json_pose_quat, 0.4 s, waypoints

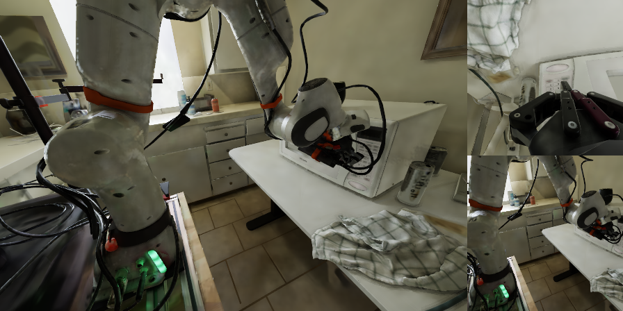R 657 -85 161, 55 -8 -83, 14 99 0, 0. Camera 92 -385 469, 35 84 -41, 90 -43 -9
{"arm": {"position": [0.657, -0.085, 0.161], "rotation": [0.290, 0.068, 0.954, -0.020], "gripper": 0.000}}

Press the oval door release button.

{"arm": {"position": [0.665, -0.088, 0.166], "rotation": [0.297, 0.061, 0.953, -0.021]}}
